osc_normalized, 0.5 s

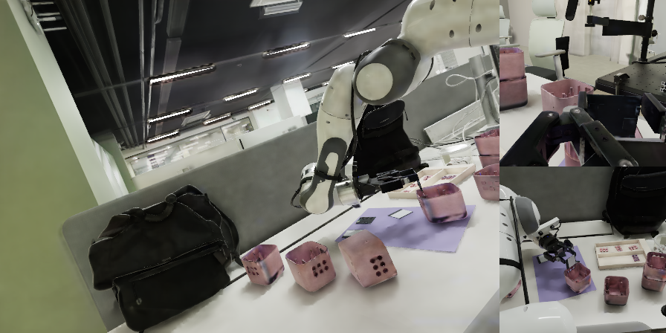R 472 -46 147, -70 -72 1, -72 70 0, 53. Camera -83 600 399, 95 -30 -7, -31 -88 -36

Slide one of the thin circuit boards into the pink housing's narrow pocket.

[0.032, 0.022, -0.067, 0.000, 0.000, 0.000, 0.67]
